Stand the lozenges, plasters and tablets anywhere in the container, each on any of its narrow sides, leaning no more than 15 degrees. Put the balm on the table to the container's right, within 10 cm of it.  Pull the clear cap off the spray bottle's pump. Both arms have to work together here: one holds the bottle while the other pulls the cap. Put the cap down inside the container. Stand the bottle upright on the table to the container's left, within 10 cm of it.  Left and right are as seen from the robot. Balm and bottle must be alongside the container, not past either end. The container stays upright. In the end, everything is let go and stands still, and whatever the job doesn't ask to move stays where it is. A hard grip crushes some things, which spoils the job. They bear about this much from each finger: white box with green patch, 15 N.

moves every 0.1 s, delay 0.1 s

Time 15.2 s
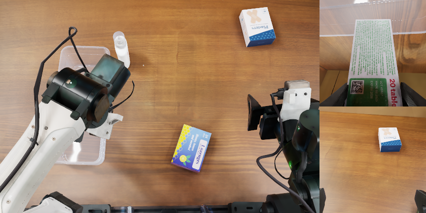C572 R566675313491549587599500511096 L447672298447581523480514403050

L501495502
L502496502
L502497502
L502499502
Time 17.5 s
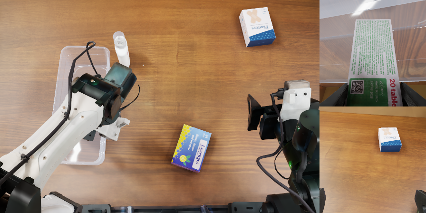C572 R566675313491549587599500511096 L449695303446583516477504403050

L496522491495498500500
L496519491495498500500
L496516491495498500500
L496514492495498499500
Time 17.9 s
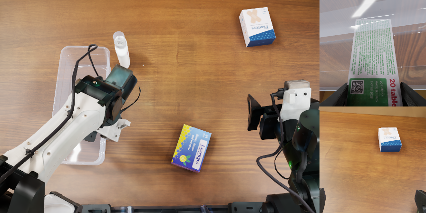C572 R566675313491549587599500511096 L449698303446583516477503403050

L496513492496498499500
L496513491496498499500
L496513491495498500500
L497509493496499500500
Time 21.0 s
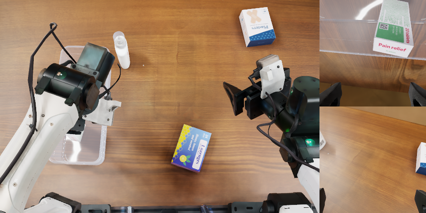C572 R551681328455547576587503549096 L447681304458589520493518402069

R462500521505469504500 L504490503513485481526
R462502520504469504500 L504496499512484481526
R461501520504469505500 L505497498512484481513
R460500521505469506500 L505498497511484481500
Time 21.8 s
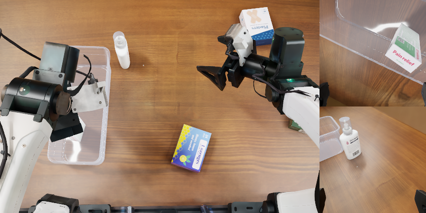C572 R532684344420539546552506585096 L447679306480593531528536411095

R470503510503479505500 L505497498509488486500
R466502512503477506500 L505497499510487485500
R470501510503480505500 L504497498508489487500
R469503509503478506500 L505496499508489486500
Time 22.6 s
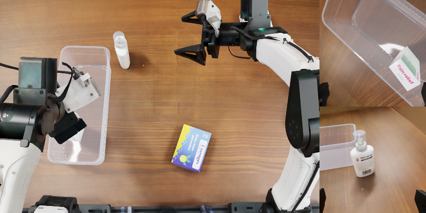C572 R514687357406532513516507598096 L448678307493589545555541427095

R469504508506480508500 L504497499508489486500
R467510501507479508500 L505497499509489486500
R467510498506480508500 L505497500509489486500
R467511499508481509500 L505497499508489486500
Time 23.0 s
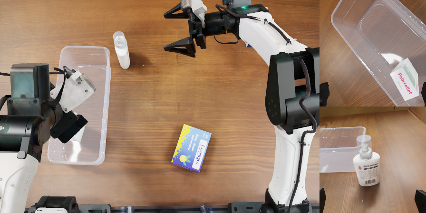C572 R505690361404528495497508600096 L448678308497585552567541437095

R471512495508486508500 L505497499507490487500
R477510494507492507500 L504497499506491488500
R482508493503495505500 L504498499506492489500
R486510490496497503500 L504497500505493491500
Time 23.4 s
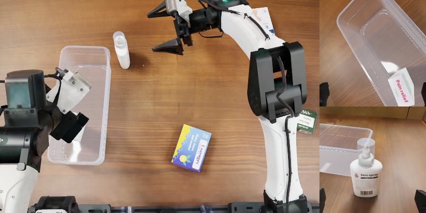C572 R495693362404524486484494599096 L448678308501581559577537448095

R488514488492498502500 L504497499504494492500
R490516487491498501500 L503497499504494493500
R492515487490498500500 L503498499503495494500
R494513488491498500500 L502497500507492490500
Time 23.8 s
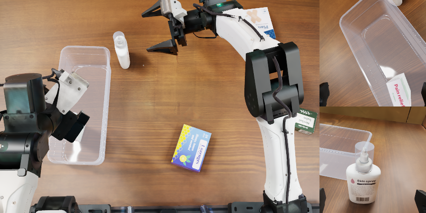C572 R493694362404523486484493598096 L449678308502579561580535452095

R496512489492498500500 L502496501510488486500
R498513490492498500500 L503496500512486482500
R498513490493498500500 L504496500512485481500
R498512490493498500500 L504497499511484480500
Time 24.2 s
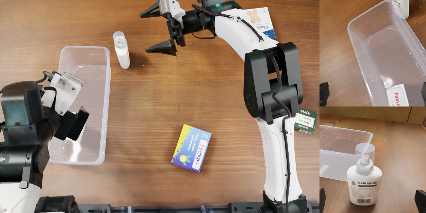C572 R492694362404522485484494599096 L449677310503571570588531465095

R498512490493498501500 L503498499511484479500
R498511491494499501500 L503498500512483479500
R498509493495499501500 L502499500511483479500
R499504496497499500500 L501501500510483479500
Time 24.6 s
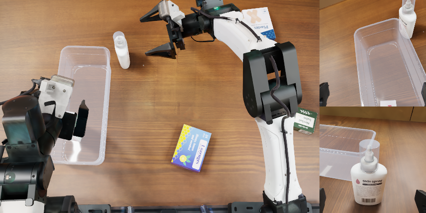C572 R492697359404522483483499599096 L449676311503558581597517485095

L501501501510483479500
R500497501 L500501500507487485500
R500496503 L499501499503491490500
R499496503 L498499499501494495500
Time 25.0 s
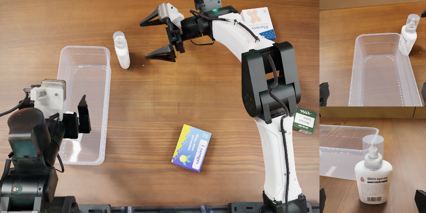C572 R492698358404521482482503598096 L449676311501551586600502498095

R500496503 L500498499501497497500
R499496503 L500497499501498498500
R500497502 L500497499
R500498501 L500498500
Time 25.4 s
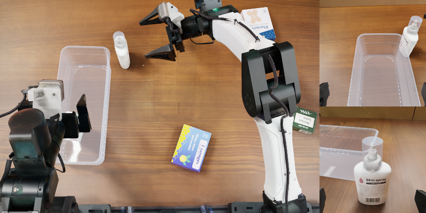C572 R492697359404521482482501598096 L449676311500550586600500500095

hold
hold
hold
hold
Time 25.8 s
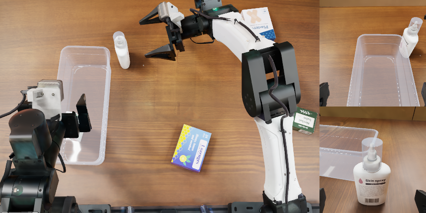C572 R492697359404521482482500598096 L449676311499550587600500501095

R493504499
R486510498
R479516494498501500500
R476527489493502498500
R478533487488503496500
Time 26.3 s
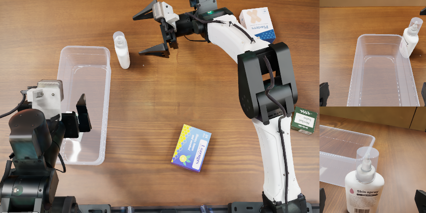C572 R486696360403518483481489598096 L449676311499550587600500501095

R480534490487503495500
R483532493488504494500
R485530495490504495500
R488526497492504495500
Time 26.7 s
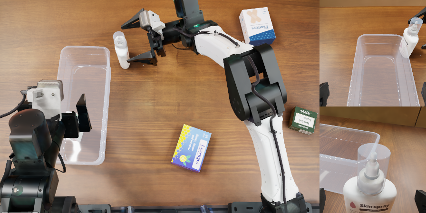C572 R478702357403518482480493598096 L449676311499550587600500501095

R491524497492504495500
R495520498494504496500
R498514500496503497500
R501512500496503497494
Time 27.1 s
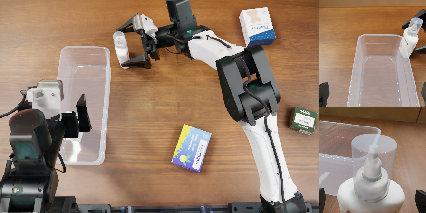C572 R475705356403519482481496598096 L449676311499550587600500501095

R502512500496503497494
R502512500496503497489
R502512500496503497489
R502511499497502497489
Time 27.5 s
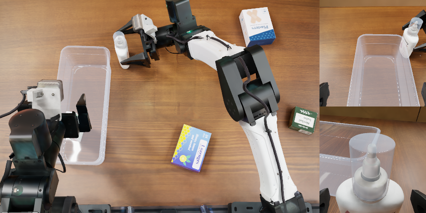C572 R475706357403519482481498598084 L449676311499550587600500501095

R501509499498502498489
R501506499499501499489
R500503499499500499489
R500500499500500500489
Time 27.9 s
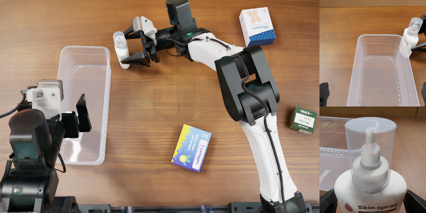C572 R475708356404521484483500599067 L449676311499550587600500501095

R500499500500500500489
R500498500501500500489
R500498500501500500494
R500498500501500500494
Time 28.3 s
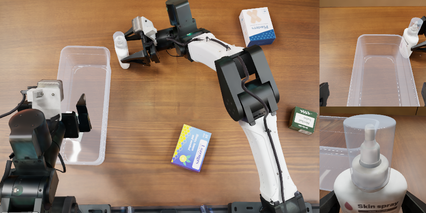C572 R475708356404521484484501599062 L449676311499550587600500501095

R500482500502499501494
R501467499504499502504
R510465488505496502500
R518466478505494502500
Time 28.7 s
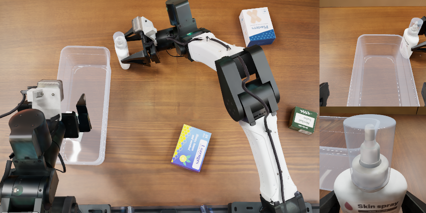C572 R476708355404522483483503599062 L449676311499550587600500501095

R516466482508494504500
R515471484509493506500
R516474485508493506500
R518476485507493506500
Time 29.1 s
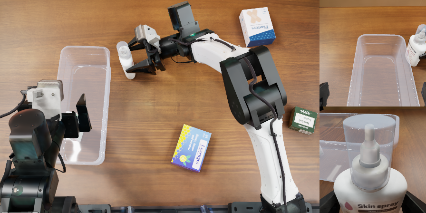C572 R480708347406525477478506597062 L449676311499550587600500501095

R514476491507494507500
R510481498507496507500
R507485502506498506500
R505488503504499506500
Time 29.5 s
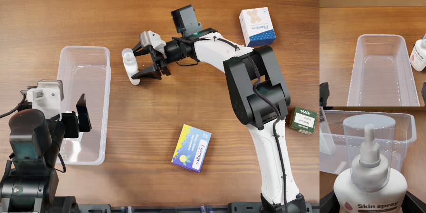C572 R482708344407524473473504596062 L449676311499550587600500501095

R505491503503499505500
R505494503502499504500
R505496503501500504500
R506499503501500504500
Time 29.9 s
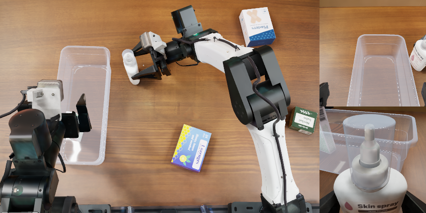C572 R482708344407524473473501596062 L449676311499550587600500501095

R506500502499500503500
R506500502
R506500503
R506500503
R506500503
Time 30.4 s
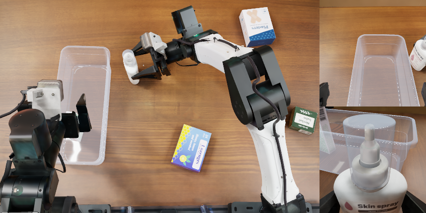C572 R482708344406523473473500596062 L449676311499550587600500501095

R505500503
R504500502
R502500502
hold
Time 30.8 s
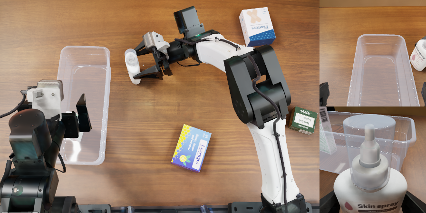C572 R484708344406521473472501596062 L449676311499550587600500501095

hold
hold
R500500501501500500533
R500500501501500500533
R499500501501500500518
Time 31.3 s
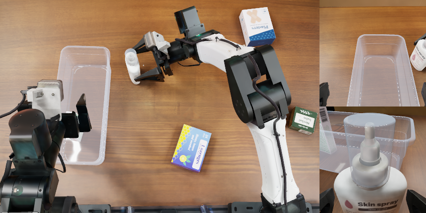C572 R484709344406521473473501596085 L449676311499550587600500501095

R498498500
R498498500
R498498500
R502484504504500501500 L507503503502499499500
R506470509506500502500 L514506506503499499500
R508458514510500503500 L515513506502497498500
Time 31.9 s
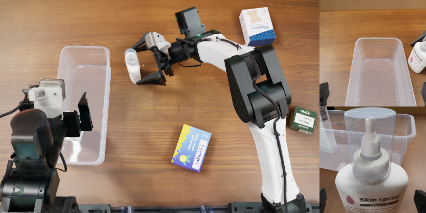C572 R485709343406521472473505596094 L453674312503546589600500497095

R512453517513500505500 L517520509502493497500
R515454514513500505500 L521523512503490497500
R516455511512499505500 L522525512503488497500
R513461510511499505500 L520525510503485498483
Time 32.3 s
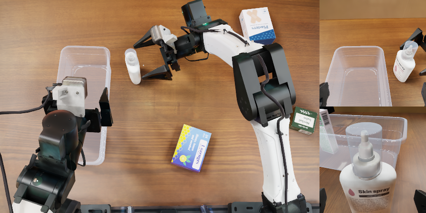C572 R489705346406523473474505596094 L463677317506540592600497495095

R511467510512499506500 L519522509504483499483
R510475507509499505500 L519521508505482500491
R507478505507499505500 L507517504504483501500
R508475504507500504500 L506517502504483502500
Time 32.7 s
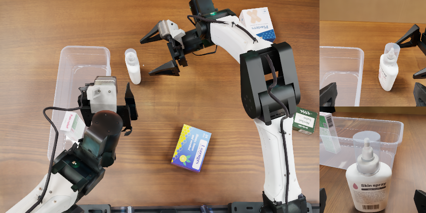C572 R494701348406523474474502596094 L476683321500535594600495501078

R510474502505502504500 L513514503506483502500
R513470501504503503500 L522518504506484503500
R510470499503503503500 L511506504505486502500
R513469500503504503500 L511502509509485501500
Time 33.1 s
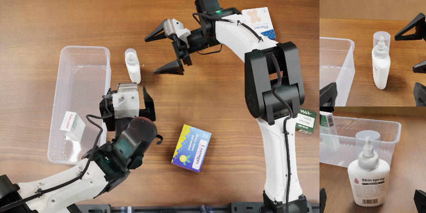C572 R497700348406523476475501597094 L485690322490531594599499510078

R517472499502506502500 L517504513512483501500
R518475500500506501500 L519512512509485504500
R528475498499510500500 L503515516505488504500
R535475495499513499500 L491512523504491502500
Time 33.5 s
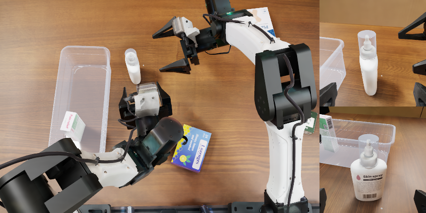C572 R502697349404523482481499598094 L492694325480522595598499521078

R532477494498513499500 L489511522502494502500
R533476491496514498500 L491509514499496504500
R534480486495516498500 L497504507499499504500
R535481484494516497500 L500501505
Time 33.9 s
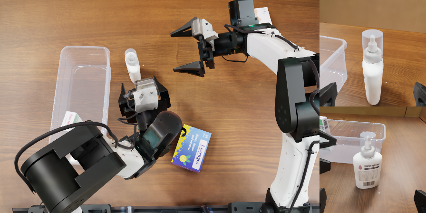C572 R514693347403524497497497600094 L490697330474519595596498526078

R536479483494518497500 L499502505
R535479481495519497500 L499503505
R530482481495517498500 L499502504
R530482480494519498500 L499501504
